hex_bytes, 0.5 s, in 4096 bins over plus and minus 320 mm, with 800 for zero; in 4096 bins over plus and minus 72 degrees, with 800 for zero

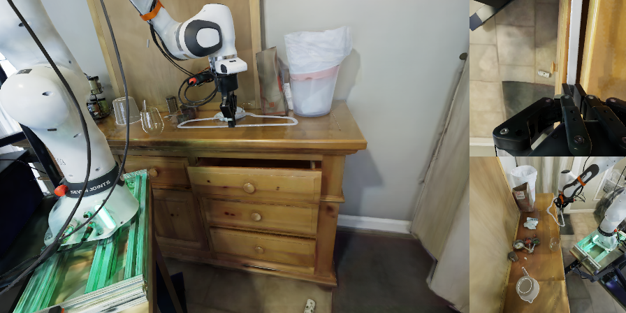R -40 267 757, 1 100 -1, 23 1 97, 11. Camera 347, -5 46 88, 99 11 0

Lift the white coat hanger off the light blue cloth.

81686090F800800800FF6
